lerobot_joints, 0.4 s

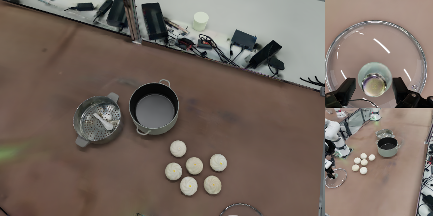R joints 17 -37 -92 -153 -60 136 -73, 160 -356 60, 1 0 -100, 76 -65 0, 64. Camera 253 40 953, 34 13 -93, 34 -94 -1
{"j1.pos": 16.6, "j2.pos": -36.7, "j3.pos": -91.9, "j4.pos": -152.8, "j5.pos": -59.8, "j6.pos": 135.7, "j7.pos": -73.3, "grip.pos": 100}

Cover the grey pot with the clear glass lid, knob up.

{"j1.pos": 16.5, "j2.pos": -36.0, "j3.pos": -91.6, "j4.pos": -152.8, "j5.pos": -59.5, "j6.pos": 135.9, "j7.pos": -73.4, "grip.pos": 99}
